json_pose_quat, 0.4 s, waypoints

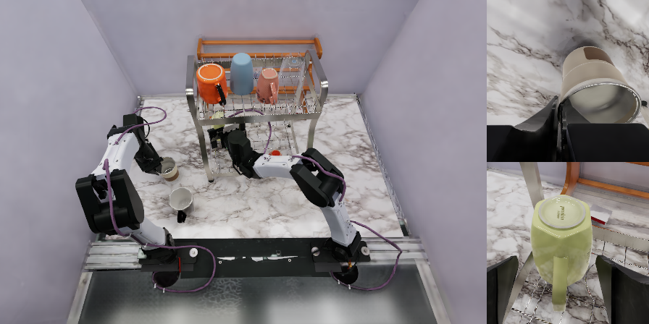R 448 117 134, 92 37 -10, 37 -93 1, 87. L 288 366 87, 17 6 -98, 57 -82 5, 6. Camera -113 42 855, 49 -1 -87, -1 -100 0
{"right": {"position": [0.448, 0.117, 0.134], "rotation": [0.123, -0.727, -0.146, -0.660], "gripper": 0.087}, "left": {"position": [0.288, 0.366, 0.087], "rotation": [0.004, -0.950, -0.298, -0.091], "gripper": 0.006}}

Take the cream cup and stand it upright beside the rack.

{"right": {"position": [0.486, 0.129, 0.129], "rotation": [0.102, -0.738, -0.136, -0.653], "gripper": 0.088}, "left": {"position": [0.289, 0.371, 0.079], "rotation": [0.006, -0.952, -0.296, -0.078], "gripper": 0.000}}
